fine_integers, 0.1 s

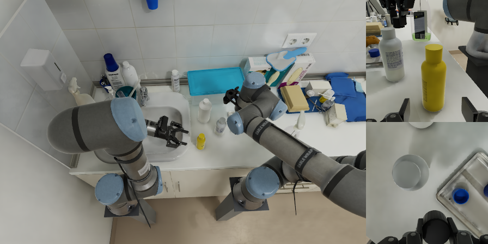R 322 -276 142, 0 0 -100, 70 -71 0, 33. L 274 -14 81, -16 -93 -34, -99 17 0, 67. Camera -195 12 1015, 52 -1 -85, -4 -100 -1
32225,-27598,14237,29024,11968,-52,3312,27424,-1444,8102,13138,-15554,9204,6748

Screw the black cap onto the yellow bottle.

31472,-25331,15032,29023,11984,-7,2,27416,-1447,8098,13138,-15554,9208,6757
